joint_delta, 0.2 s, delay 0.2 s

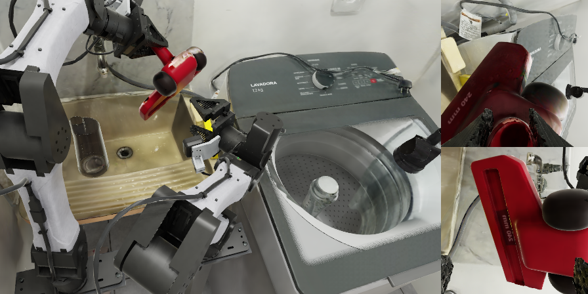R joints -49 44 13 16 -81 -107, 238 -164 735, 85 53 -4, 1 6 100, 92. L joints -18 102 105 -55 47 -24, 373 -105 834, 17 -82 -54, -28 -57 77, 29. Camera -250 1 1253, 57 -29 -77, -29 -95 14

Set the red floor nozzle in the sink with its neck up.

R455401547189561519501 L511397298712475640471
